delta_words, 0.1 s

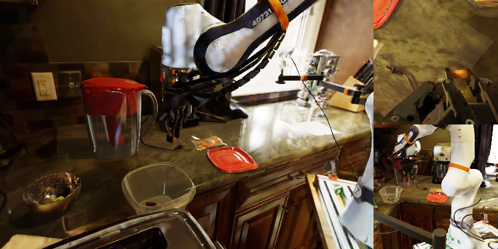R -30 274 573, -5 99 14, -53 10 -84, 27. Camera 409, 1 38 92, 100 -4 0

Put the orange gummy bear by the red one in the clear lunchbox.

R left 12 up 1 near 45 tipnear 3 ccw 5 tipright 1 close 27
